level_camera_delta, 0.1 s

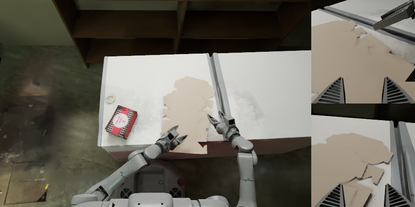R 399 1217 455, -21 59 78, 97 0 26, 69. L 181 1217 340, 59 59 54, 67 0 -74, 69. Camera 1304, 2 92 40, 100 -2 0

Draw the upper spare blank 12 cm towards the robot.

R500500499500500500501 L501498501501500499501
